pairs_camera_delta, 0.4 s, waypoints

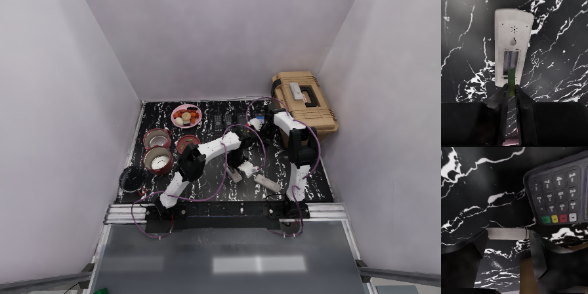R 271 -35 1083, -19 42 89, 39 -79 46, 61. L 56 94 974, 0 69 72, -77 46 -44, 9. Camera 952, 0 -50 -86

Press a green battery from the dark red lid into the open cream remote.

R: position x=+0 y=+0 z=+0 rotation rx=+0.1 ry=+0.0 rz=-0.1 grip=-6 | L: position x=+0 y=+10 z=-1 rotation rx=-0.5 ry=+0.4 rz=+4.0 grip=-9
